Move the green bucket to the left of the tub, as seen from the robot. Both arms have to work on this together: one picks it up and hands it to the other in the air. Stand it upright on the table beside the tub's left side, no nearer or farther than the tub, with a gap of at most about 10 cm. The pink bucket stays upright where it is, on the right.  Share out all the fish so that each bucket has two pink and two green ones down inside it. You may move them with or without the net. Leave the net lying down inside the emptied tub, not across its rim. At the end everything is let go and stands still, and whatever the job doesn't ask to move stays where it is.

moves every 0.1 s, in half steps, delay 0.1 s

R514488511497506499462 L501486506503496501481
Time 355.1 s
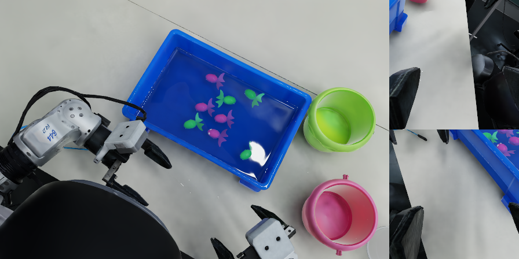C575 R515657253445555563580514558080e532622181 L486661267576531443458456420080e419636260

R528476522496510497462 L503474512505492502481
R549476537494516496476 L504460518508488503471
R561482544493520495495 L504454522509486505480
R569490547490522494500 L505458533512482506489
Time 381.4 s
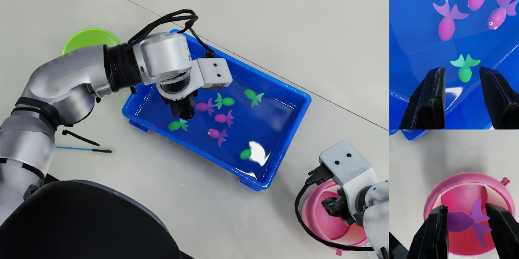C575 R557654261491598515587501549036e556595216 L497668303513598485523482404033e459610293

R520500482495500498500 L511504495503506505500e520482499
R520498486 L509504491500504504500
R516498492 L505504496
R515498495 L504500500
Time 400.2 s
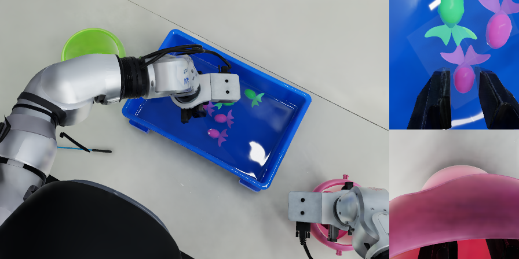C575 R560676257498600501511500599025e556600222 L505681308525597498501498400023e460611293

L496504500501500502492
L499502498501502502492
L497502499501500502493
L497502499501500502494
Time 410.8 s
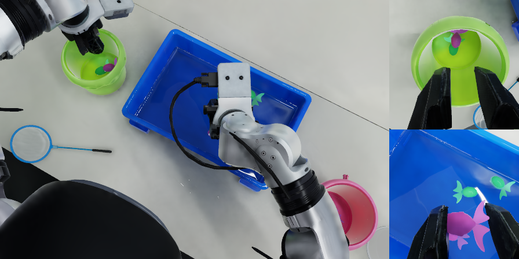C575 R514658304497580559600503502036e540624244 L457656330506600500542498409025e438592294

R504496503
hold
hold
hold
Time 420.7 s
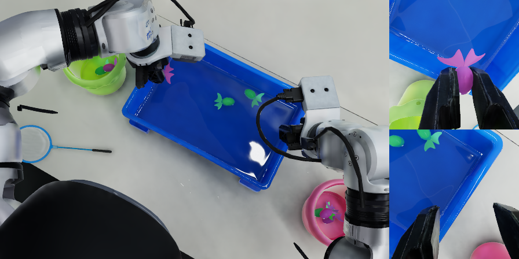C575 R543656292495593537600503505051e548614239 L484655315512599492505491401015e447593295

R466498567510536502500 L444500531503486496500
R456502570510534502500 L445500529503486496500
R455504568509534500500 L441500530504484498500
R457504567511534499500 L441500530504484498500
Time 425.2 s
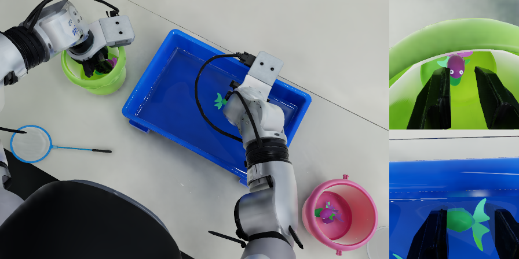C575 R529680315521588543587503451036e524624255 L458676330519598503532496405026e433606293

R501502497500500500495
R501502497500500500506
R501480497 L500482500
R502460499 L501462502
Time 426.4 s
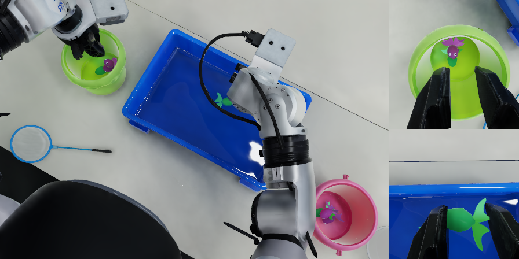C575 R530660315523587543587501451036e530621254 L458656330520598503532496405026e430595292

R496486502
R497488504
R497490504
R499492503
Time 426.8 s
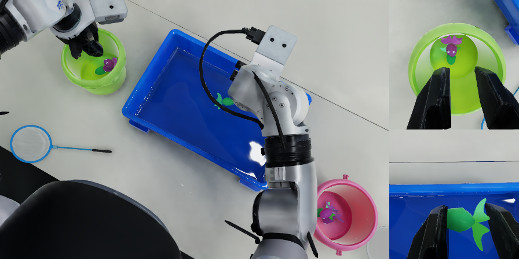C575 R529658315522588543587502451036e530620255 L458656329519598502532496405026e430595291

R499494503
hold
hold
hold
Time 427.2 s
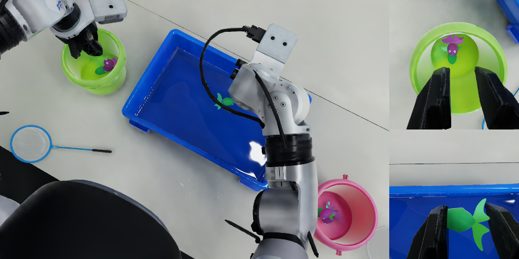C575 R529658315522587544587503451036e530620254 L458656330519598503532497405026e430595292

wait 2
R510498484495490498500 L517496498502504499506
R521498470492478497500 L536494496502506499506
R531496454489466496500 L556494491504508500500
R529500446488458497500 L570496489506508499500
R521498443487452502500 L570500484508508498500
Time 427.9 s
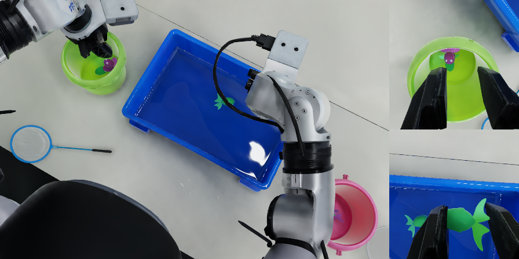C575 R535656310520589542593497462036e535619252 L463655329518598504529499404031e432595292

R521500441487452500500e539490470 L570504484508508498500
R523502438485452501500e540484468 L572506483507510497500
R525502437486454498500 L574508482507508497500
R531500434485456496500 L569510482508508498500
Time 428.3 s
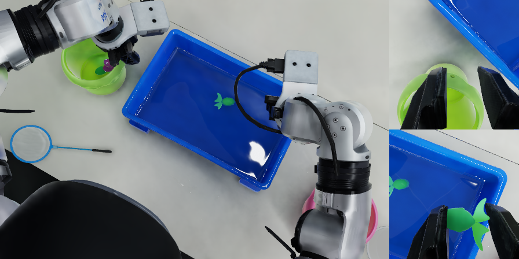C575 R540655300508591540599496490036e543616246 L475656326519598508523503403031e438596294

R526502434485454496500 L568510481506508499500
R536504432484456494500 L567512479506510499500
R531502436484454494500e540432445 L562514481506506499500
R531502436487456495500e532430442 L566516480507508497500
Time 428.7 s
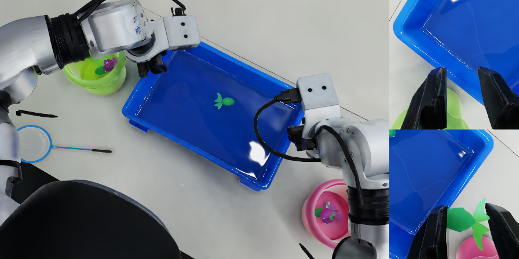C575 R547653289501594534598493516036e551608237 L487659323520597511518508402031e446599295

R528506433485456496500 L567516477507508497500
R521510432484454499500 L563516479508508498500
R530506432485456496500 L566516475508508498500
R531504434487454495500 L560516478508506498500
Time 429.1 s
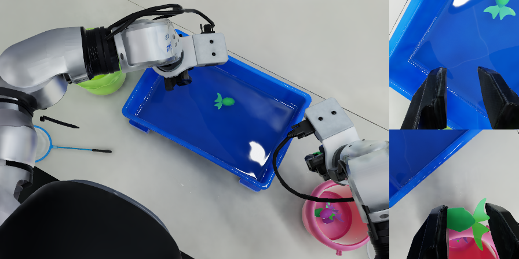C575 R552652277495597526591494542036e555598227 L498662319521597515512512402031e454603295

R533504435487454495500 L559516476508506498500
R532504438487458495500 L559516474506508499500
R528506447489462496500 L548514479506506499500
R522508454489470496500 L538510486506506499500
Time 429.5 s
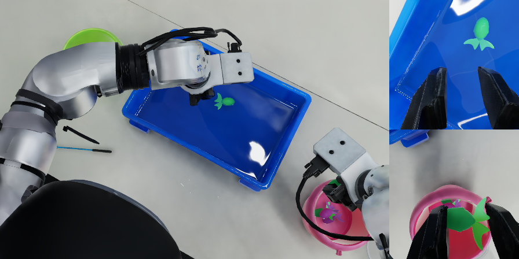C575 R557652267491598518577496564036e556593219 L508666314523596517508515402031e462606293

R517508470492482497500 L525504492506504499500
R517506474495486498500 L522504494504504500500
R518506473495488498500 L522504491
R519506471494488496500 L522504491504504500500
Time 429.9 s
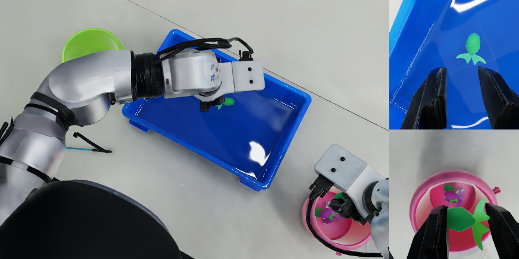C575 R559653262489599514567497574036e556592215 L513667312523596518507517402031e466607291

R517506476494490496500 L519502493504504500500
R519506475494492496500 L520500495506506499500
R517506476495494498500 L518500496504506500500
R519506475494494496500 L520500495504506500500
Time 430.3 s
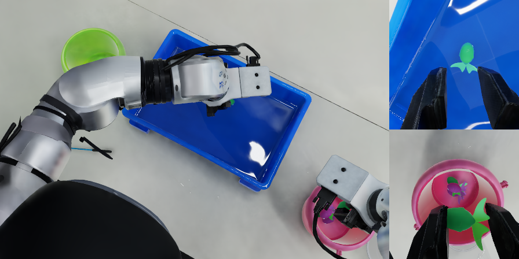C575 R560653259489599511561498579036e555591213 L515668311523595519506518402031e468608290

R516506479494496496500 L517500494
R515504484495498498500 L512498497
R514504487 L508496498
R514504487 L506496499
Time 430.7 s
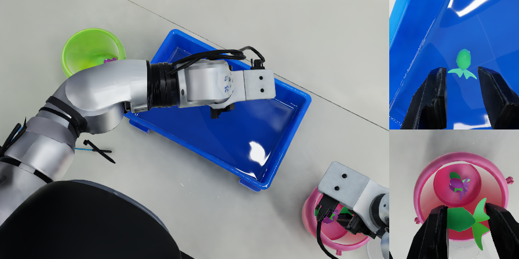C575 R561653258489599510558498582036e555591212 L517669311523595519505518402031e470609289

R514504487496504497500 L506496499
R513504489496504497500 L508496498
R510502493 L505496497
R505500497
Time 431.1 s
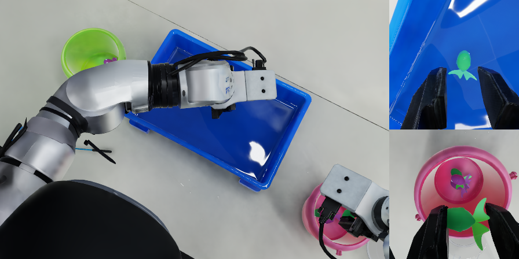C575 R562654256490599509559499581036e555591212 L517669310523595520504519402031e470608289

hold
hold
hold
hold
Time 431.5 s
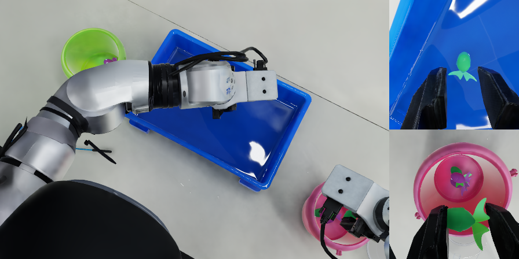C575 R562654256490599509559499581036e555591212 L518668310524595520504520402031e470608289

R502526499 L499516503496504502500
R502554499 L501532506493508503500
R502572504 L501544511495508503500
R502576504 L498546514497506504500
R504568503 L496544511
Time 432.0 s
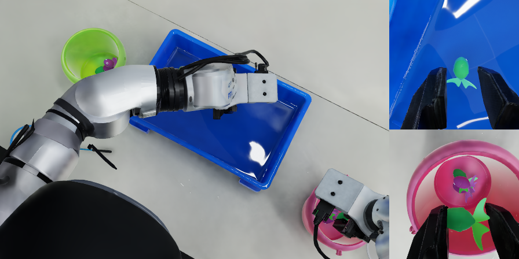C575 R562663255489599507559501581036e556594214 L519673310523596515499516401031e472610287

R504562503 L496540506
R504542503 L494532505
R504526500 L494524505
R503512501501500497514 L495514504500500500495
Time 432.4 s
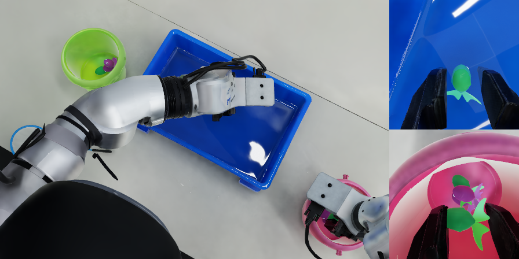C575 R562672255490599508559500581036e556599217 L519679311523596515498516401031e474613285

R500508500500498500512 L495508504501498502495
R498504501500498500507 L495506503499498503492
L492506502499498503492
R496504500 L493504503501500502492
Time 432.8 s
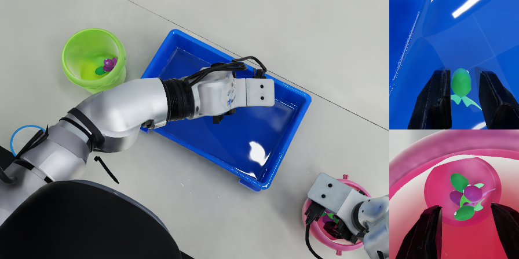C575 R563673256490599508559499581047e556600217 L519680311523596515498515401023e475614284

R496504500 L495502503501500502492
L495504503501500502492
L495504503501500502493
L496502502500500500494
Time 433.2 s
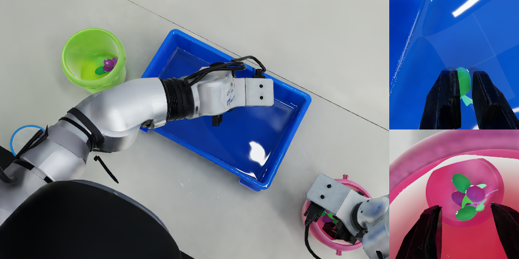C575 R562673255490599507559500581047e556600217 L519680311523596515498516401014e475614284

L496502502500500500495
L498502501500500500495
R501472502 L496482502500498500506
R501446502 L498462501
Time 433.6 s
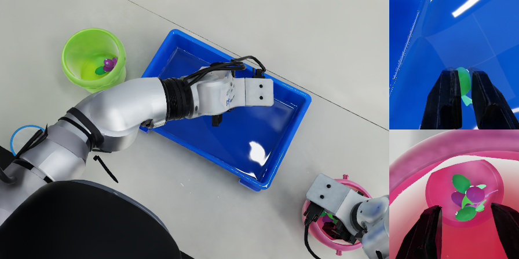C575 R562673256490599508559499581047e556599217 L518680311523596515498516401013e474613285

R499426498 L502442495
R497422495 L511432490
R492420497499502503507 L512432488
R494420496499502503507 L508432489
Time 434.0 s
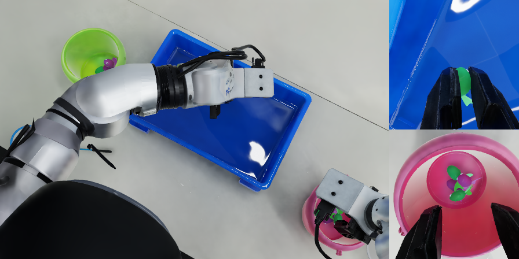C575 R564661256492599509558497581048e556594214 L517672313522596517499517402013e472608288

R494418496497502504530 L506432490
R494420496497500504527 L507432488
R496446497497502504515 L508454489
R496476497 L508476489
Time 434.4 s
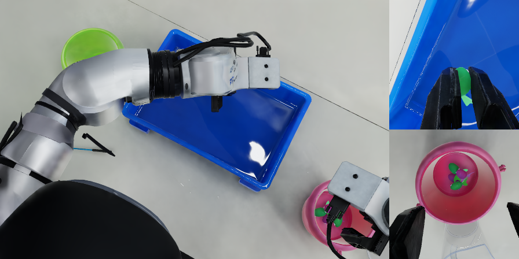C575 R563647256492599509558498581078e554589211 L517661313521596517499517401013e471602290

R496494497 L507490492
R497496499 L508490494
R498496501 L509492496
R498496501 L509490496
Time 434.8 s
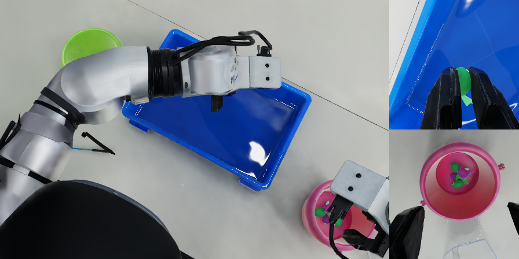C575 R563646256491599508559499581079e554588210 L517660312521596515498516401013e471601290

L507492497
L505494497
hold
hold
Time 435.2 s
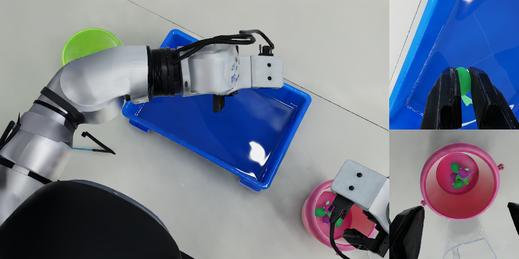C575 R563645256491599508559499581079e554588210 L518659311523596515498515401013e471601290

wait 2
L483498510499496498500
L463496520496490497500
L445496524494486496500
L438500523491484495500
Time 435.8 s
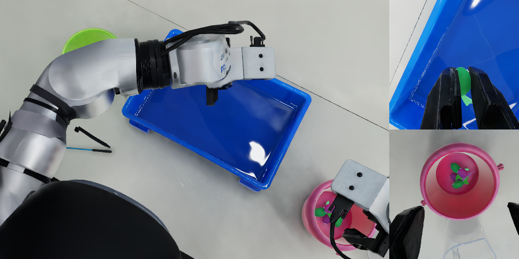C575 R563645256491599508559499581079e554588210 L514658315523596515503515401013e466600292

L435500522490484494500
L437498521492484493500
L438496519492484493500
L434494520492482493500
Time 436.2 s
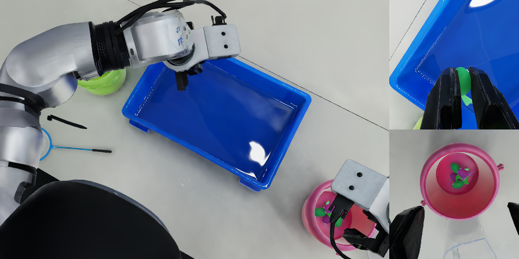C575 R563645256491599508559499581079e554588210 L500657321524596515516511402013e455600295

L437496517492484493500
L437496517492484493500
L436496515491484491500
L434496514491484491500
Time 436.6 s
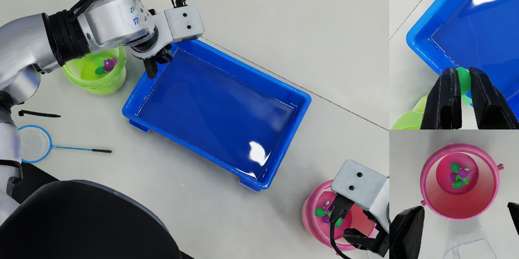C575 R563645256491599508559499581079e554588210 L487656326526595514528507404013e444599295

L430496516491484491500
L432496515492484493500
L461500507496490495500
L463502507494490496500
